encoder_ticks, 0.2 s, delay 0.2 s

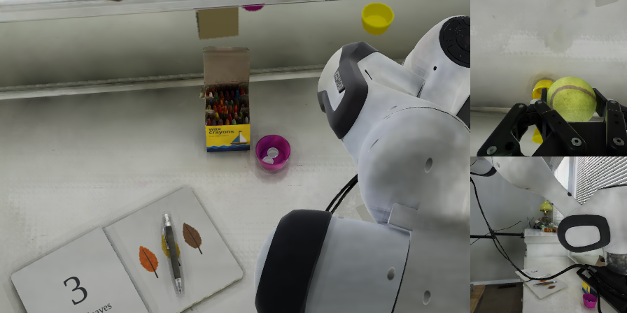R joints -28 27 2 -109 15 151 -39, 635 -297 99, 31 0 -95, -2 100 0, 63. Camera 8 50 1149, 49 -7 -87, -14 -99 0
1730,2351,2067,813,2218,3770,1606,63

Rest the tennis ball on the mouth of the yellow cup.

1749,2439,2051,952,2198,3713,1645,23
